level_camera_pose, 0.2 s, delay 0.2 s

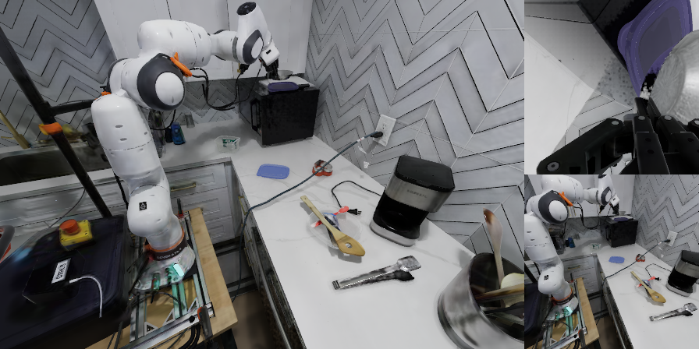R 68 160 1053, 34 70 63, 28 -71 65, 5. Camera 586, -1 58 82, 100 1 0
R517540513534570563528429565005

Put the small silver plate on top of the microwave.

R522540527533572562530430565000
